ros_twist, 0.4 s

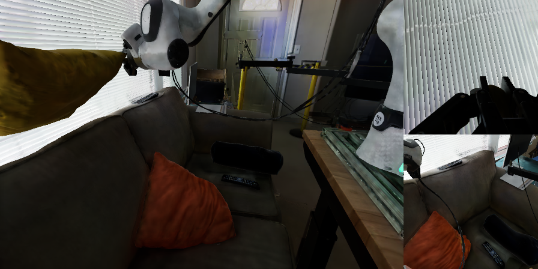R 851 -160 660, 84 -54 -6, 3 15 -99, 22. Camera 385 549 696, 20 -89 -40, -97 -22 2

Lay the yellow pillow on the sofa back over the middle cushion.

twist: {linear: {x: 0.073, y: -0.003, z: -0.089}, angular: {x: 0.07, y: 0.14, z: 0.12}}
gripper: {position: 0.000}
